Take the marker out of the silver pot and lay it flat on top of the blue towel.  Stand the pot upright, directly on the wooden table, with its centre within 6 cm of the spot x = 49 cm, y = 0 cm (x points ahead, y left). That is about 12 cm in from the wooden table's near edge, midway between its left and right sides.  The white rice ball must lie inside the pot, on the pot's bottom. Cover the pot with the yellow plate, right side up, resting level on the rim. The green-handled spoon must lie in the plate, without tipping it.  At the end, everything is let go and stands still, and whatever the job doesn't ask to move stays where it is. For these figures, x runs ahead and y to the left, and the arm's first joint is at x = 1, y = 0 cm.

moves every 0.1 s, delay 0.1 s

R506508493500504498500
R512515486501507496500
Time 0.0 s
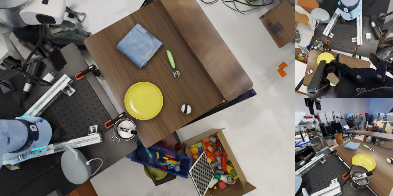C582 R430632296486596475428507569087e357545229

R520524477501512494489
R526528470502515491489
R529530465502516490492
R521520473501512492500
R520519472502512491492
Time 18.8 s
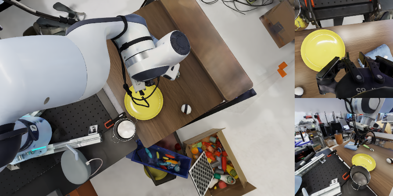C582 R488701302463593500463485592034e432562256

R502487457503480490500
R503487456503479490500
R503488460502480491500
R504488457502479491500
R504488455501478490500
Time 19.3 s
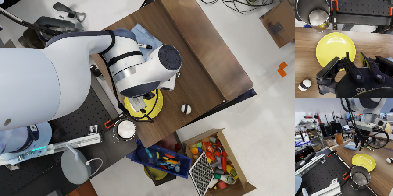C582 R486698287470595496443486581034e425555251

R505489459501480491500
R505488456501479491500
R505488454501478491500
R506489458501479491500
R505490456500479491500
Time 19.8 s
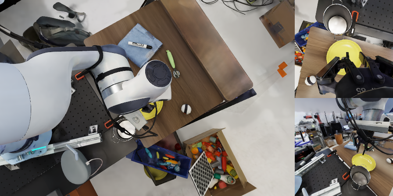C582 R485695271477597491426489567034e417551248

R505490454500477491500
R506491459499479492500
R506493460499480492500
R507494465499481493500
R507495469499482493500
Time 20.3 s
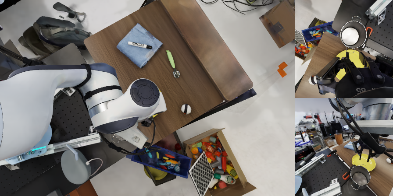C582 R484694256485598486414494550034e411547245

R508496473500484494500
R509495480500487494500
R510497484500490495500
R510498487500492495500
R511500489500493495500
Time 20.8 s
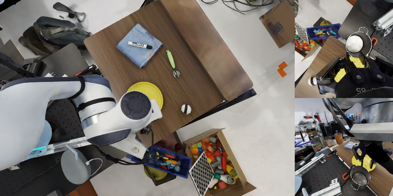C582 R482695248489598485408496540034e408546244

R511501489500494496500
R511501489500494496500
R512502489500494496500
R513502491500494496500
R513501493500495496500
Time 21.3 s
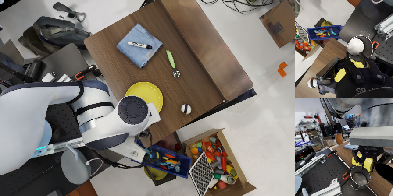C582 R482696244490598484408497538034e408546243

R513500496500495496500
R514500497501495496500
R514500498501495497500
R514499498501496497500
R511500497500496497500
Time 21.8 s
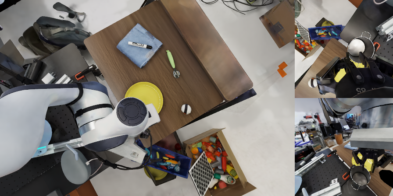C582 R482696244491598484407498536034e408546243

R509500498500497498500
R506501499
R504501501
R503501501
hold
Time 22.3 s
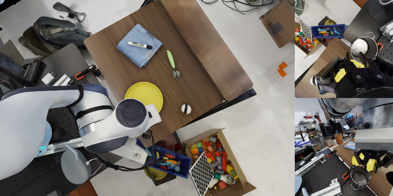C582 R485696243494599484406500533034e409546242

hold
hold
hold
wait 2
R498508498
R498516496
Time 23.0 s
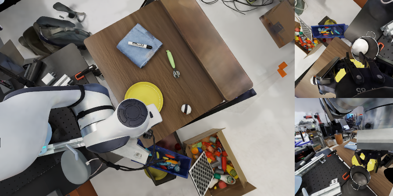C582 R485697243494599484406500533034e410547242

R498516497
R498519497
R499518498
R499517498
R500514498
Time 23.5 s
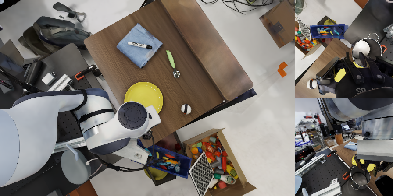C582 R484702242494598484405499532034e414549241

R501512499
R501511499
R501511500
R501511500
R501509500
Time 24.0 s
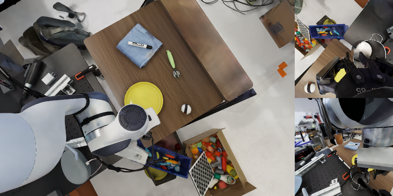C582 R484706241493598484405499532034e418550240

R501506501
R501503501
R501501502
R501501502
R501500502
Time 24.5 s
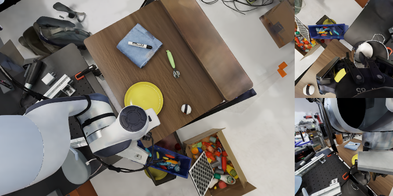C582 R484708240493598484405499532034e419551240

hold
R500500502500502500466
R500500501500501500466
R500500501500501500469
R500500500500500500479
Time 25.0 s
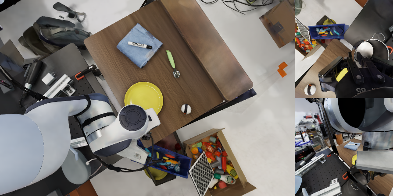C582 R484708241494598484406500534016e419551240

R500500500500500500490
R499500500500500500495
R499500500500500500495
R499500500500500500495
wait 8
R499489500
R499478500
R499461507
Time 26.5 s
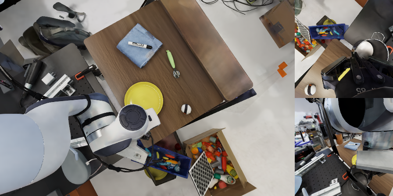C582 R484708241494598484406500534005e419551241

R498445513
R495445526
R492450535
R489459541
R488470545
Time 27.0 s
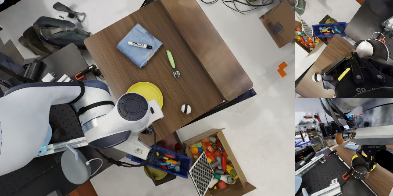C582 R487695248496599484406502534005e409547244

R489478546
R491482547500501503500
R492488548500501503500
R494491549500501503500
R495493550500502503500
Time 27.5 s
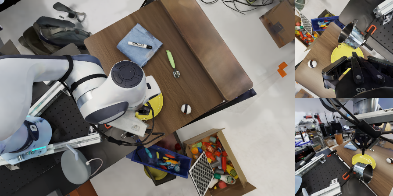C582 R485689266497599484405502532000e405545247

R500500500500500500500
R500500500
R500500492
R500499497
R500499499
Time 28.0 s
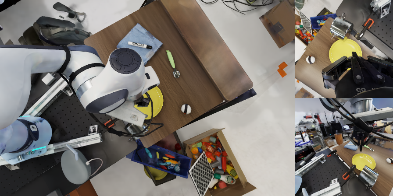C582 R485689271497599483406503534000e405545249

hold
R503501495500502503514
R506503490499505505509
R511506483498510510524
R516508478497515515515
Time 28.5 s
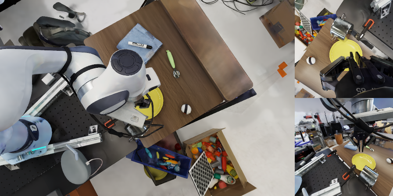C582 R485689269496598483406502535012e406546248

R521509476497519518533
R524511476496521520523
R524513477495522520533
R523513480495521520523
R517511489497516516515
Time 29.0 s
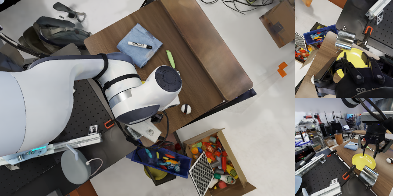C582 R491691258474594480417489554053e419552247

R514511492497514514529
R510509494497513513524
R507507495496512512521
R506506496497511511511
R504506498498509509500
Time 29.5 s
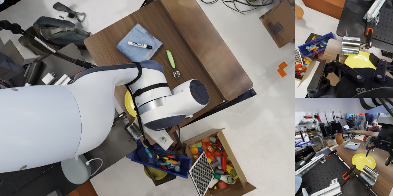C582 R496696251459589479428482566086e432560246

R501506500499508508500
R498506501499507507500
R497505502500506506500
R496505502500506506500
R496502503500505505500
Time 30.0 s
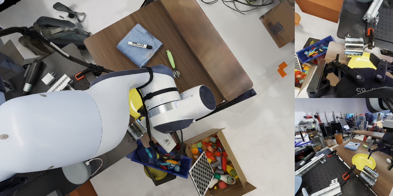C582 R497699249453586479432480571087e437565245

R497500504500504504500
R497498506501504504500
R497496506501504504500
R497496506501503503500
R497496506501503503500
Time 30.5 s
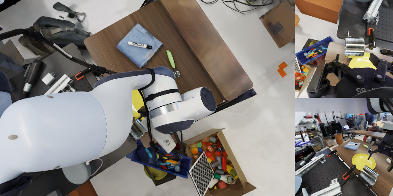C582 R496700249451585480434479572087e438566245

R498497505501503503500
R499498504
R500500502
hold
hold
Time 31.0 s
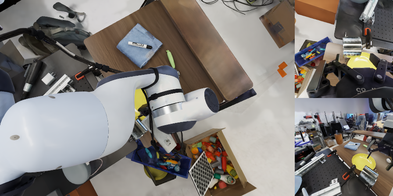C582 R496699250448584482436477574087e439567245

hold
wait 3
R494507498
R490514496
R489514496
R489518495499500499500
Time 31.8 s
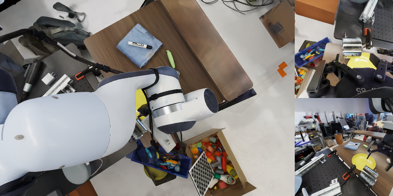C582 R495701250447583482437476574087e439567245

R490518495
R491518495500500497500
R493517495500499496500
R494515495500499496500
R495513495500499497500
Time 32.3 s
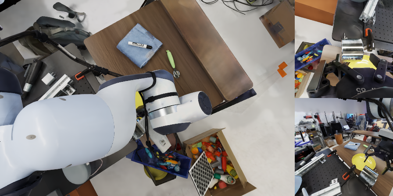C582 R491706249446582482438475575087e440568245

R495512495499499497500
R495513495499499497500
R496513495500498497500
R497511495500498497500
R498508495500498497500
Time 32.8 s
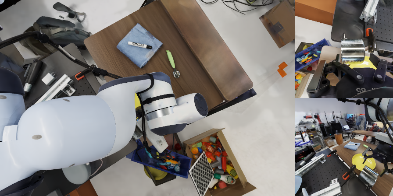C582 R489708249446582483439475575087e441569245

R500506496500498496500
R500505496500498496500
R500504496500498497500
R500504496499498497500
R499502495499498497460
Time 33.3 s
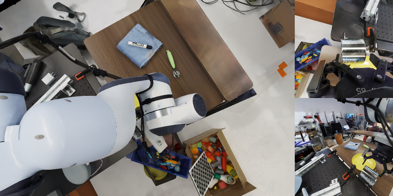C582 R489710249447583483438476575087e441569245

R500501495499498498460
R499498497499499499460
R500496498499499499460
R499496499499500500460
R499497499500500500460
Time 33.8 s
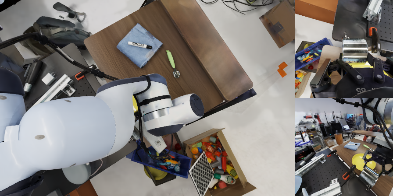C582 R489711248449584482437477574070e441569245

R499498500500500500460
hold
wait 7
R502489501
R503479502
R504463505501499499490
